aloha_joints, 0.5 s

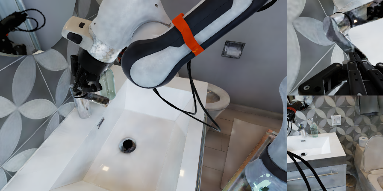R joints 56 -4 -19 -135 -6 168 -53, 506 381 306, 47 34 -81, -87 -1 -50, 0. Camera 58 501 644, 58 -48 -66, -64 -77 0
[0.975, -0.068, -0.335, -2.352, -0.111, 2.936, -0.924, 0.01]

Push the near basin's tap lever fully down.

[0.986, -0.056, -0.331, -2.384, -0.078, 2.967, -0.934, 0.00]
